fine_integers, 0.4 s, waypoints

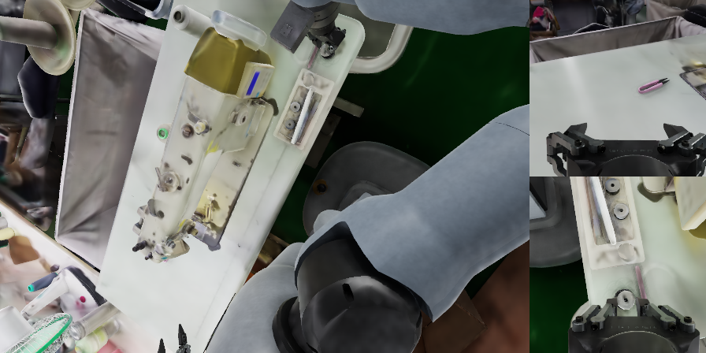R 235 -455 41, 4 17 -98, 98 -17 0, 25. L 295 452 111, 75 -29 -60, -36 -93 0, 103. Camera 55 -367 743, 24 32 -91, -85 -39 -36
23497,-45537,4054,-23174,-19433,-2100,2489,29474,45227,11055,26247,-4874,13170,10320

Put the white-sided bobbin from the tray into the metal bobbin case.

23311,-45719,3348,-23215,-19407,-2077,1901,29474,45227,11055,26247,-4874,13170,10320
